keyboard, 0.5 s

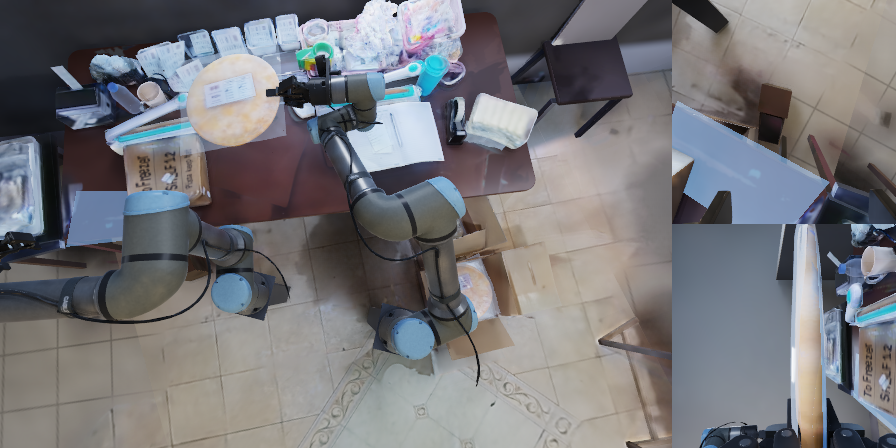R -186 882 554, -100 9 -2, 9 100 2, 15. L -848 920 93, 0 100 0, -81 0 -59, 88. Camera 1258, 0 98 20, 100 0 0

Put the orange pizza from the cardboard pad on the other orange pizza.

R> d205 r93 w6 i1 e15 l2 x15
